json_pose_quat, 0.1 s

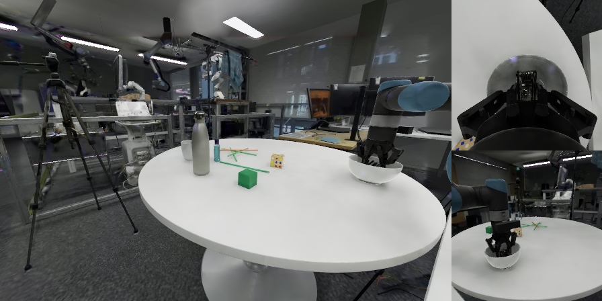R 354 -219 56, 1 -1 -100, -97 26 -1, 40. Camera 175 566 270, 81 -52 -26, -54 -84 1
{"arm": {"position": [0.354, -0.219, 0.056], "rotation": [0.000, -0.609, 0.793, -0.004], "gripper": 0.040}}

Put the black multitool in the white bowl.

{"arm": {"position": [0.355, -0.218, 0.041], "rotation": [0.000, -0.610, 0.792, -0.002], "gripper": 0.000}}
